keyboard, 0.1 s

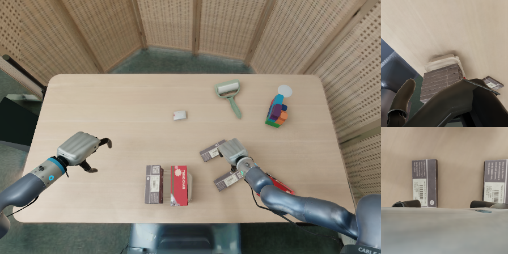R 147 834 162, -16 92 -35, -46 24 85, 67, tips -21 86 126, -37 141 138, -41 83 88, -49 72 69, -62 80 53. L -300 686 153, 43 88 -19, 41 0 91, 77, tips 17 76 131, 31 140 140, 31 77 82, 45 70 68, 61 81 61. Camera 897, 0 93 36, 100 0 0

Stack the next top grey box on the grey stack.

R> a8 f6 w15 i4 j1 z8 L> z5
